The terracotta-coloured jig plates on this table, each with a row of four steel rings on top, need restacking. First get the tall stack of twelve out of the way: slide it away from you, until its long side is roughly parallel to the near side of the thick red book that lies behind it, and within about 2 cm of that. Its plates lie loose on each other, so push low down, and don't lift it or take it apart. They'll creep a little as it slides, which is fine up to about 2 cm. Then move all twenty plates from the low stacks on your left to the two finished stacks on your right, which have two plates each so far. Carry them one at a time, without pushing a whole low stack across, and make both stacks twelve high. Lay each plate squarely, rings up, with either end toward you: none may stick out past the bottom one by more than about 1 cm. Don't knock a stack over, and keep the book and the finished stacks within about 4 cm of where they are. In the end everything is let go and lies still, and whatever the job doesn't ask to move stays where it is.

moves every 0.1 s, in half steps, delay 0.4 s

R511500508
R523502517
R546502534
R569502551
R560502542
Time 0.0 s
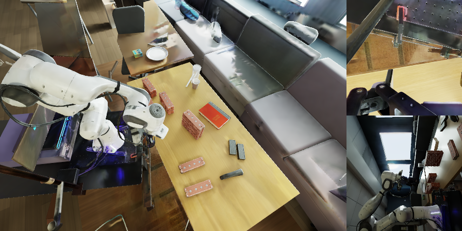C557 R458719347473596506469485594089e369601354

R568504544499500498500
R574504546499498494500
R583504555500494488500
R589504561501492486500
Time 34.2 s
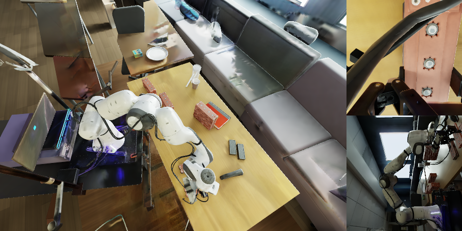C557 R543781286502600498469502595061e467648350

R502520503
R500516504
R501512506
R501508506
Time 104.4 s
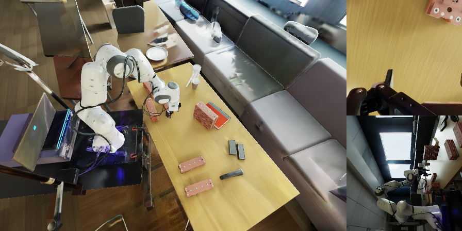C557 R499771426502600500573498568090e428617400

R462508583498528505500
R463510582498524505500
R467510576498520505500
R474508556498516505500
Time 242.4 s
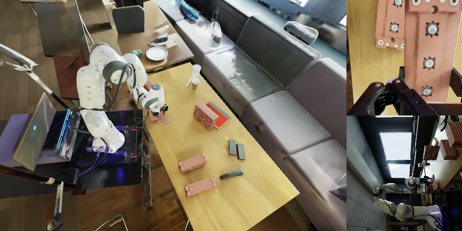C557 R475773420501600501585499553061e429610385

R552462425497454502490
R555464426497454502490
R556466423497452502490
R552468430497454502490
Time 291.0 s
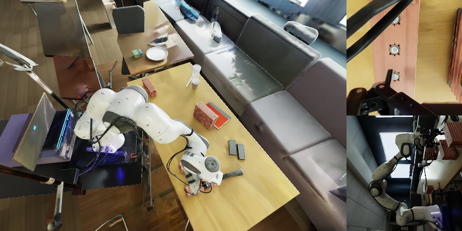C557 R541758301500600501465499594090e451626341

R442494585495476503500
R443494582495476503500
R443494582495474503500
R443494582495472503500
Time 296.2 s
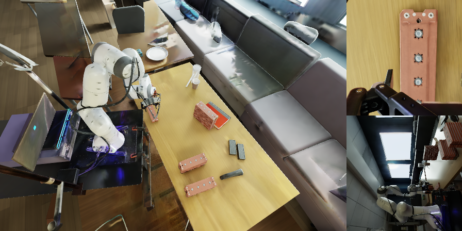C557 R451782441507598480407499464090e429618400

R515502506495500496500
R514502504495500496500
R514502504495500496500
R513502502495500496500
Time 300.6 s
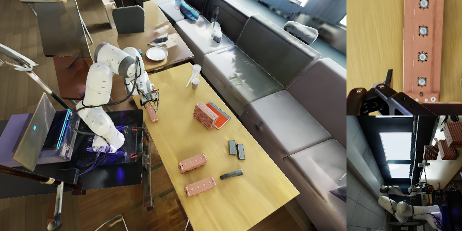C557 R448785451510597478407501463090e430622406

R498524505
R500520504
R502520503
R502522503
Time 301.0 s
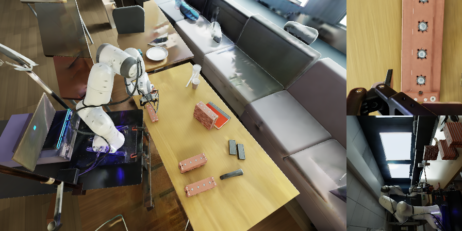C557 R447788452509597477408500462090e431625408

R503522505
R503522505
R501520506
R501516506
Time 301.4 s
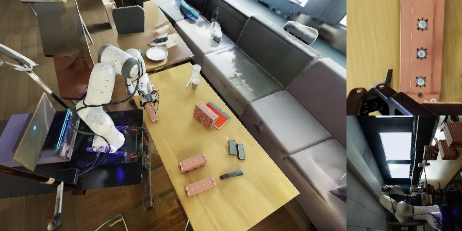C557 R447790452509597476407499462090e431627410

R502512508
R504508507
R504506507506500499500
R504506507
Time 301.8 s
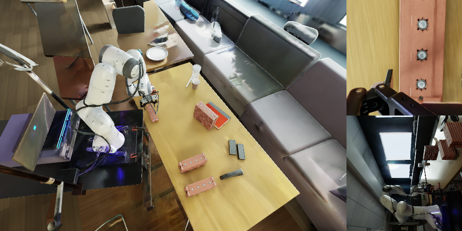C557 R446792452508596475407498463090e432628411

R503506505
R499504503
R500504500
hold
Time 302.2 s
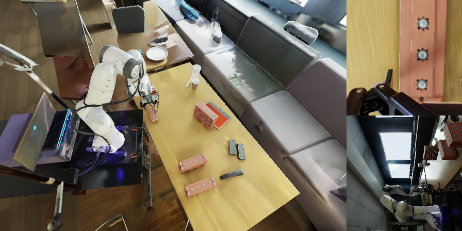C557 R447793452509597476407499463090e432629412

hold
hold
R496498497
R496498497
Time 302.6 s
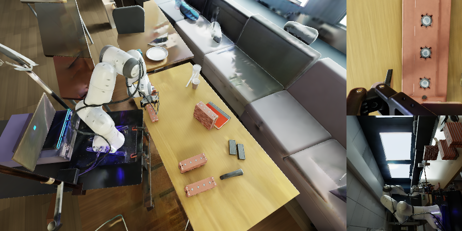C557 R447793453509597478407500463090e431629412

hold
hold
hold
hold
hold
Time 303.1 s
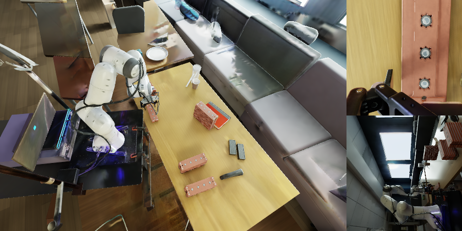C557 R447794453509597478407500463090e431629412

R502496499
hold
hold
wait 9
R503502501
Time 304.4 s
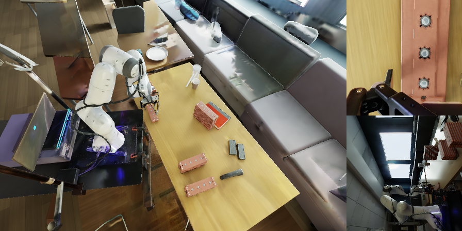C557 R447793453509597478407500463090e431629412

R504502503
R504502503500500500460
R504502503500500500460
R504502503500500500460
R502502503500500500460
R502502503500500500460
R502504503498500501460
R502504503498500501460
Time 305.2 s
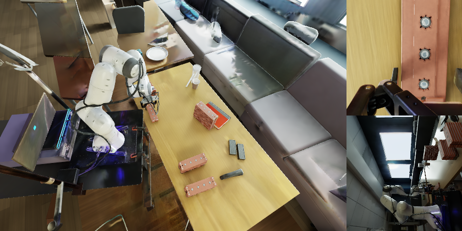C557 R447793453509597478407500463067e431629412

R502504503498500501460
R502504503
R502504503
R502504503
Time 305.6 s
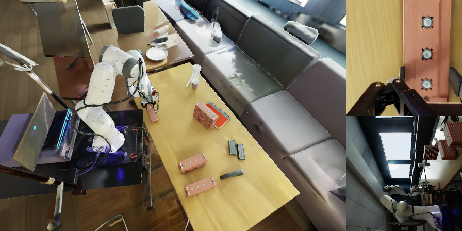C557 R447793453509597478407500463061e431629412

R501504502
R501488502
R501472502
R519454489
R537436475
R555428458500502500490
R564428446500506500490
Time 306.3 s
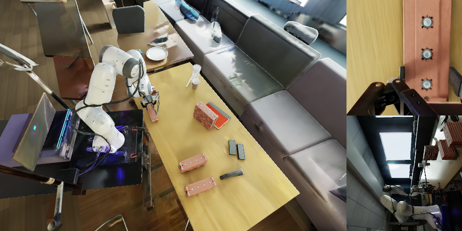C557 R448793453509597477407500463061e432628411

R563432435500508500490
R558438431499514503490
R552444430499516503490
R552446432499518503490
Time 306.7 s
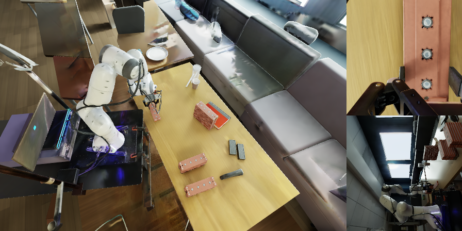C557 R456787451509597477406500465061e433625406

R551450431500522500490
R551450431500524500490
R549452432500524500490
R551452428500526500490
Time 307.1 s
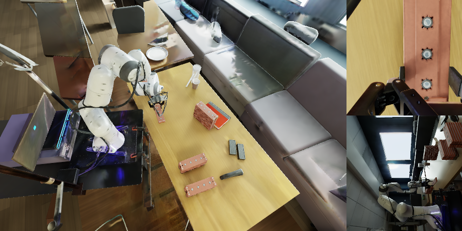C557 R468781443506597477404500473061e436621399

R552454425500528500490
R552456425500530500490
R553456427500530500490
R554458429500532500490
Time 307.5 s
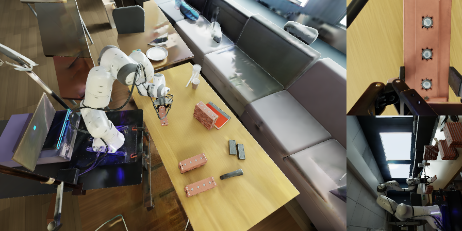C557 R478777434503597476401499486061e437619392

R553458431497532499490
R555460430497534499490
R555460430500534500490
R554462433500534500490
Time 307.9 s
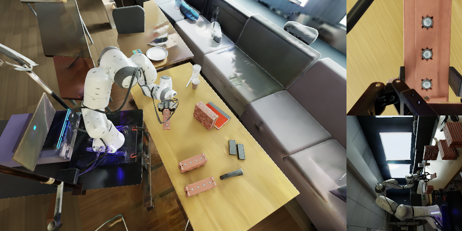C557 R488773423498597477400499503061e438617387

R552462430500534500490
R552464430500536500490
R549466432500534500490
R551466431500536500490
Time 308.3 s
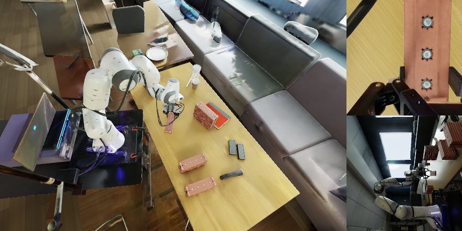C557 R496770414495597476402499519061e439616383

R550466429500536500490
R549468432500536500490
R549470432500538500490
R548474430500538500490
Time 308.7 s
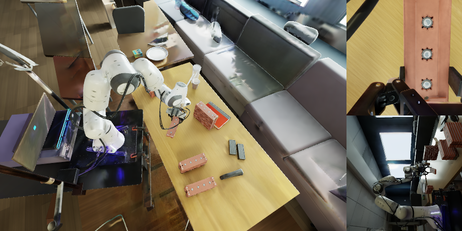C557 R507766402490597478408500539061e441616378

R549476432500538500490
R548480430500538500490
R550484429498540501490
R550486429498540501490
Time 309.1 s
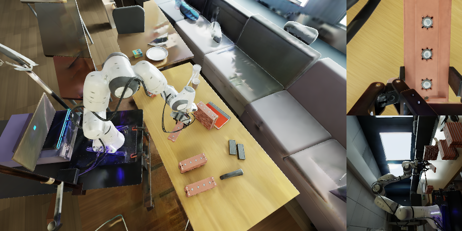C557 R514763392487597480415499553061e442616374

R550486429498538501490
R550488426500538500490
R549488427500536500490
R548488425498536501490
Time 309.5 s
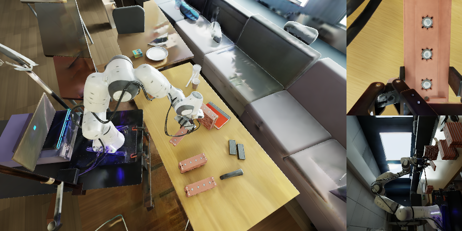C557 R521759380484597483426499567061e444617370

R547488424498534501490
R548490425498534501490
R547492424500532500490
R546494422500530500490
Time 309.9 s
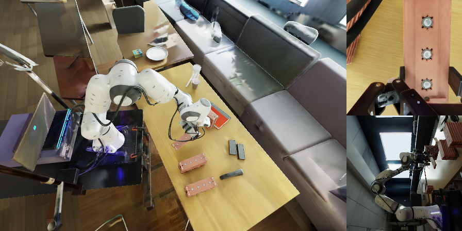C557 R529757366481597486440499580061e448620366

R545494420498528501490
R543496421498526501490
R542498424498524501490
R533500448500518500490
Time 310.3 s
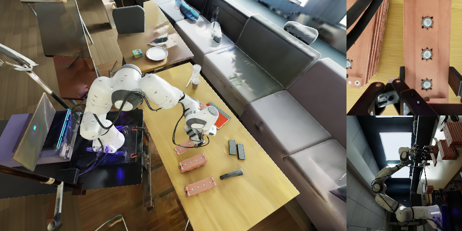C557 R536756353479597489452499588061e451623362

R528504452500512500490
R525504459500508500490
R522504461
R518502467
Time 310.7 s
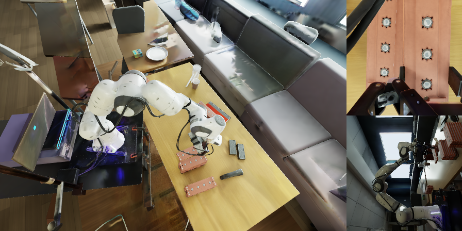C557 R541756341478597491461499592061e455626358

R514502472
R511504475
R511504478
R510504481
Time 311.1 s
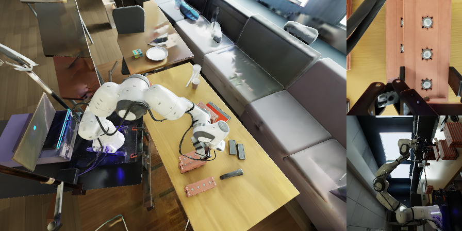C557 R544757335478597492464500593061e457629356

R507502484
R507504487
R505508488
R506508490
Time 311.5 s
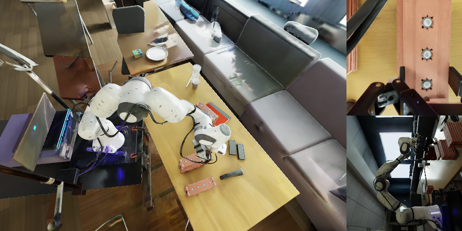C557 R545758331478597492465500594061e458631354

R505506493
R504502495
R503498498
R503496498
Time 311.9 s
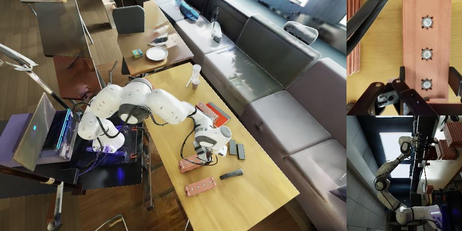C557 R546759330477597492465500594061e459633354

R503494498
R503494498
R503496498
R500496500
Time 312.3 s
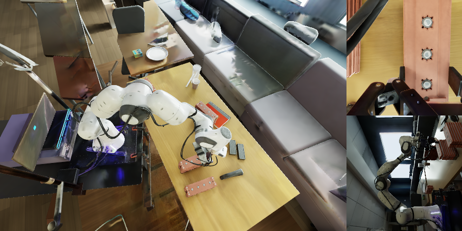C557 R546760329477597492465500594061e459633353

hold
hold
hold
hold
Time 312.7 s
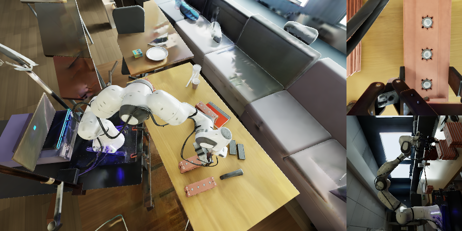C557 R547760329478597493465499594061e460633354

hold
hold
hold
hold
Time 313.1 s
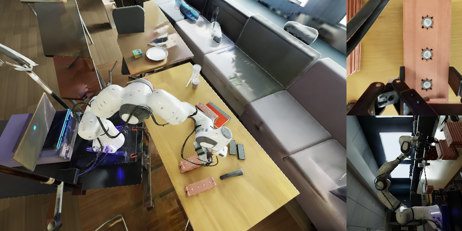C557 R546760329477597492464499593061e460633354

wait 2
R498508501498502501490
R496514500498504501490
R497518499
R498520501
R500516500
R504510500
R506506499499504498514
R506506499499504498512
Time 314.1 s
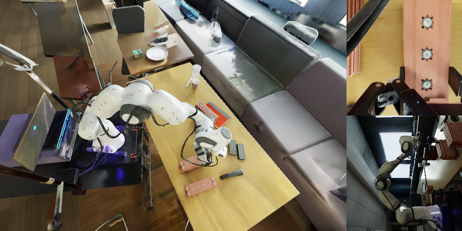C557 R546761329477597492465499594061e460634354

R506506499499504498512
R504506500499504498506
R504506500
R503508501
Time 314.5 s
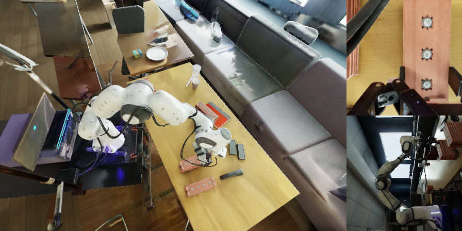C557 R545762329476597492465499594067e460634354

R503506501
R503504501
R503502501
hold
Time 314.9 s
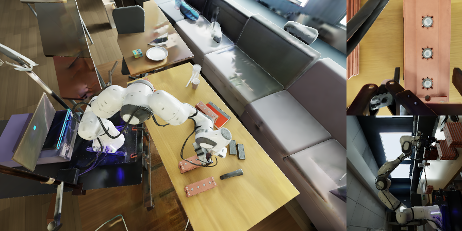C557 R546762329476597492466499594073e460635354

hold
R499488507499500498517
R495476512499500498517
R482462533499498498514
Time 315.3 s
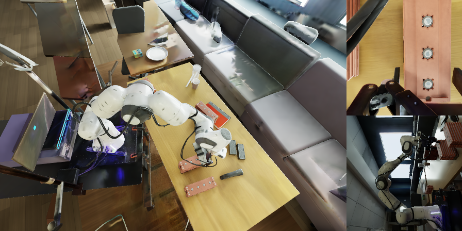C557 R546762329476597492467499594073e461635354

R467450555
R449448572500494500500
R434452583500490500500
R425458587502486499500
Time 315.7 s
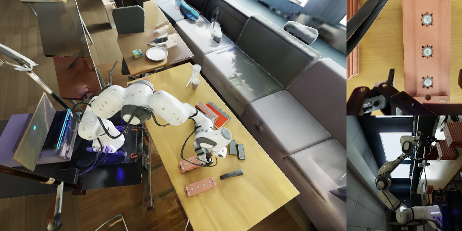C557 R546762330477597492467500594088e460634355

R421466585501484497500
R418470580499482498500
R419472577498478497500
R420474574498476497500
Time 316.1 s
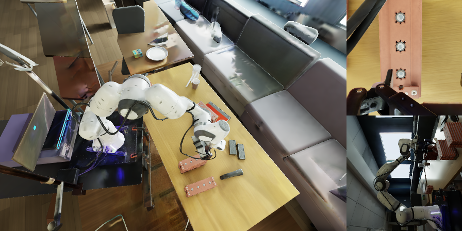C557 R544757340477597492464499593090e457629358

R420474574498476497500
R422476573498474497500
R422476573497472495500
R423478572497472495500
